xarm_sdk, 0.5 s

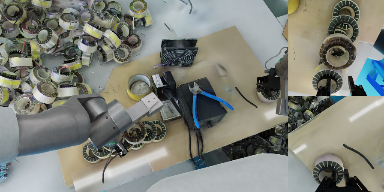R 296 -452 31, 0 0 -100, 50 87 0, 17. L 261 79 109, 0 -1 -100, -94 -34 0, 37. Camera 107 50 832, 35 -12 -93, -33 -95 0
right.set_servo_cartesian([295.8, -451.7, 31.0, -180.0, 0.0, 150.0])
right.set_gripper_position(206)
left.set_servo_cartesian([260.6, 78.7, 108.9, 179.9, -0.3, -70.3])
left.set_gripper_position(445)

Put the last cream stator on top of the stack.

right.set_servo_cartesian([300.2, -433.6, 85.9, -182.7, 0.0, 149.5])
right.set_gripper_position(0)
left.set_servo_cartesian([266.2, 91.8, 142.7, 179.4, -1.7, -71.8])
left.set_gripper_position(450)
